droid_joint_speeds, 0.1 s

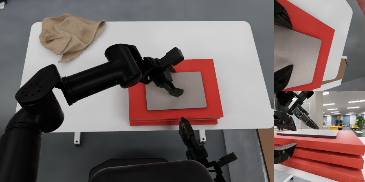R joints 4 -64 80 -133 -135 -61 37, 283 -181 105, 94 26 -23, -22 -6 -97, 37. L joints -68 11 -86 -75 61 38 -16, 456 -198 96, 7 -71 -70, -96 -23 15, 96. Camera 147 15 884, 33 -3 -95, -3 -100 2

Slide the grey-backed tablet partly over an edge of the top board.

[0.00, 0.00, 0.00, 0.00, 0.00, 0.00, 0.00, 0.60, 0.14, 0.17, 0.03, -0.41, 0.13, 0.08, 0.35, 0.00]
